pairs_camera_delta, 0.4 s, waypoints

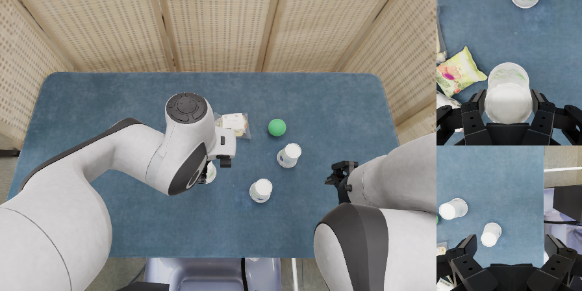R 243 125 535, 0 34 94, -7 94 -34, 85. L -44 59 721, 3 38 93, -2 93 -38, 56. Camera 862, 0 -37 -93

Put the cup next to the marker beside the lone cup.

L: position x=+106 y=-13 z=+12 rotation rx=+0.5 ry=-1.6 rz=-0.3 grip=-1
